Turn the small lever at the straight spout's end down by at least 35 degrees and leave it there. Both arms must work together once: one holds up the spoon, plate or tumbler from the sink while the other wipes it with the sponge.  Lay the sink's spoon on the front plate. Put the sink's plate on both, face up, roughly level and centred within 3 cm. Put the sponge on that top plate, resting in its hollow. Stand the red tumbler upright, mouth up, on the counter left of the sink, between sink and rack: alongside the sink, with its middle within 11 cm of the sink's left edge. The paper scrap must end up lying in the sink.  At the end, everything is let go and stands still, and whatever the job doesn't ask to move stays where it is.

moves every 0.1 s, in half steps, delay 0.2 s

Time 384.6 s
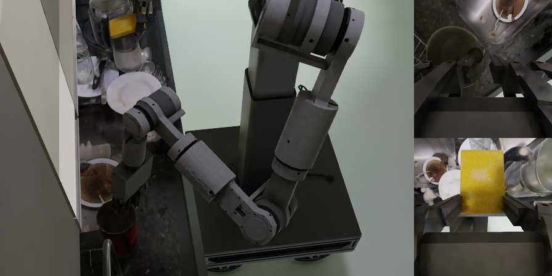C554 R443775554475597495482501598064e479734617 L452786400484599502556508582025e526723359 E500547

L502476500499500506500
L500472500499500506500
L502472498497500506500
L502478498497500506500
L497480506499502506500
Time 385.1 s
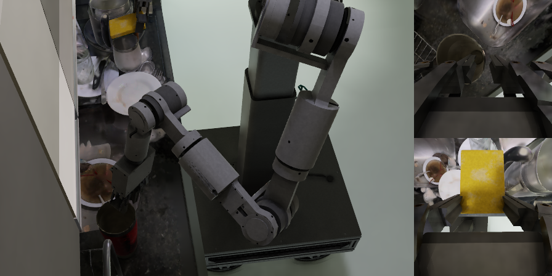C554 R443775554475597495482501598064e479734617 L451781400479598502556510582025e526723359 E500547

L496480516499504506500
L493480519497504506500e495512522
L494482515497504506500e495512522
L493494521499504504511
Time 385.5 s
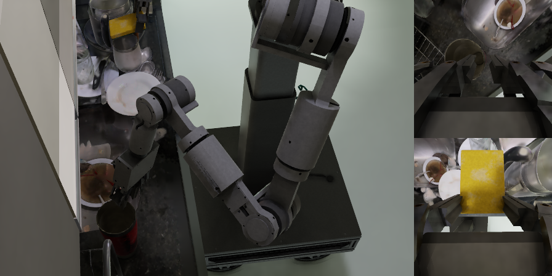C554 R443775554475597495482501598064e479734617 L452777402475597500557515581025e526723360 E500547

L489502523498506502511
L488504527498508502509
L488504527498506502500
L489506525498506502500
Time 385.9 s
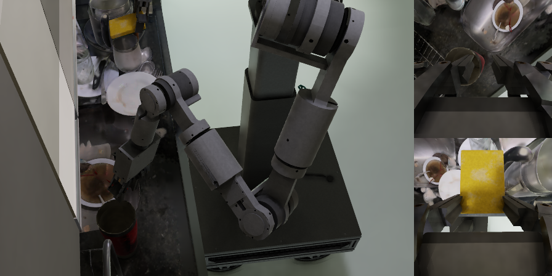C554 R443775554475597495482501598064e479734617 L450776407473596500560517578034e525725363 E500547

L487506524498506502500e492512527
L489506525498506502500e494514529
L493504521
L492508517498504502500
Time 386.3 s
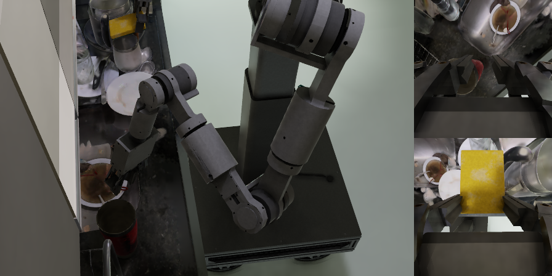C554 R443775554475597495482501598064e479734617 L447777412471596500563519575035e522726367 E500547

L488514516498506502500
L487518518498506502500
L487518520498504502500
L487516520498506502500
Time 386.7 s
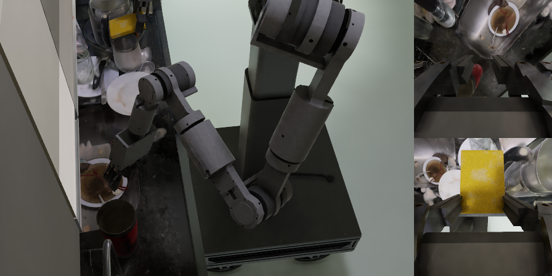C554 R443775554475597495482501598064e479734617 L446779415470596499565521573035e521727370 E500547

L485516518498506502500e501510520
L485516518500504502500e503510523
L489514519500504502500
L490516515
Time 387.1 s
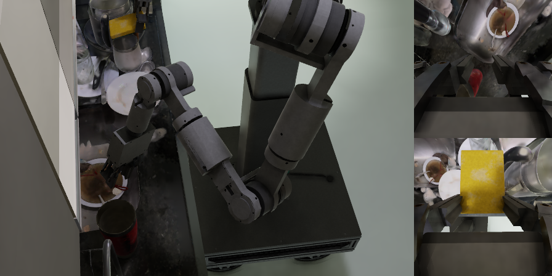C554 R443775554475597495482501598064e479734617 L443783419469595499568523569035e521729373 E500547

L488520514498504500500
L488522516
L488520516498504500500
L488520516498506500500
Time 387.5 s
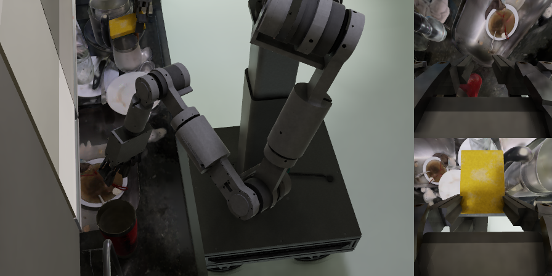C554 R443775554475597495482501598064e479734617 L440787422468595499570524568035e520729375 E500547

L488520514
L488520514498504500500
L488518512
L490520511500504498500e496504514
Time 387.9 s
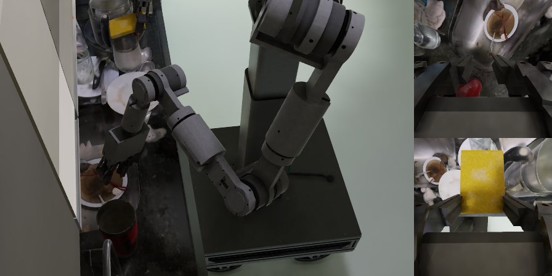C554 R443775554475597495482501598064e479734617 L438792426468595499572525565035e518730378 E500547

L490522511500504498500e494504513
L490524511499504496500
L488524511499504496500
L488524511501504496500
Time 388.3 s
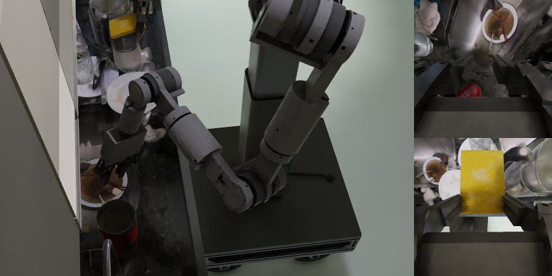C554 R443775554475597495482501598064e479734617 L436796428470595499574524563035e517730380 E500547

L491524509501504496500
L490524511499504496500
L491520509
L491520507501502496500
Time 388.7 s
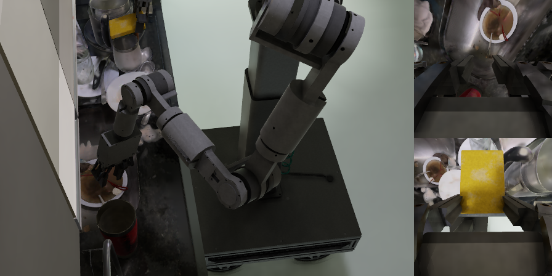C554 R443775554475597495482501598064e479734617 L434801430472596500577522560035e514730382 E500547

L493524507501504494500
L491526507501504494500
L491526507501502494500
L491526505499502494500
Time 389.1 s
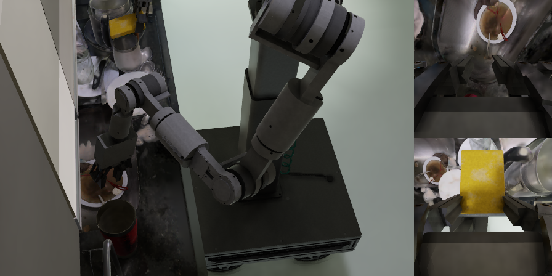C554 R443775554475597495482501598064e479734617 L432806431475597500579520558035e512730384 E500547

L491526507499502494500
L491526507501502494500
L493522507501504496500
L493524505501502496500
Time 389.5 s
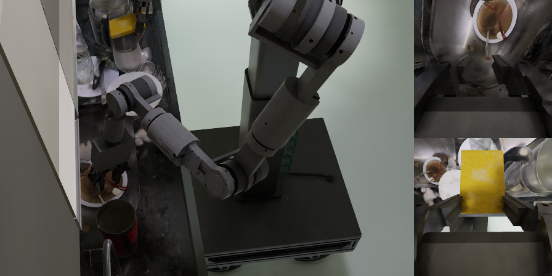C554 R443775554475597495482501598064e479734617 L431812432480598501581516557035e508729386 E500547

L493526505
L494526503501502496500
L494526503
L492526503501502496500
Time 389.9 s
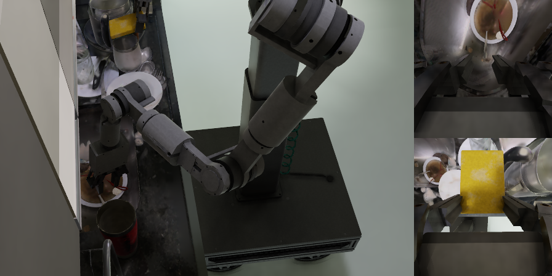C554 R443775554475597495482501598064e479734617 L429817433482598501582514556035e506729388 E500547

L493526505
L493526505501502496500
L495524505
L494524503
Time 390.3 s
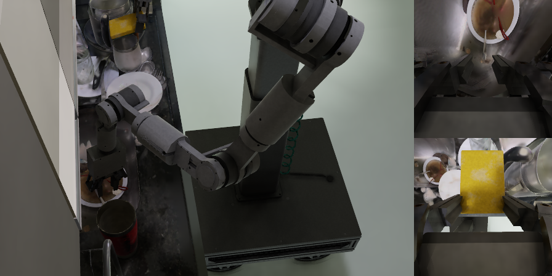C554 R443775554475597495482501598064e479734617 L428823434485599502583512554035e504728390 E500547

L494526503
L495528503
L496528501
L496528501498500498500
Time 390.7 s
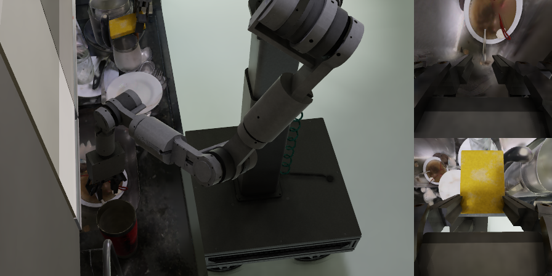C554 R443775554475597495482501598064e479734617 L427828435486599502584511554035e502728393 E500547

L494526501
L494526503
L495524503
L496522501
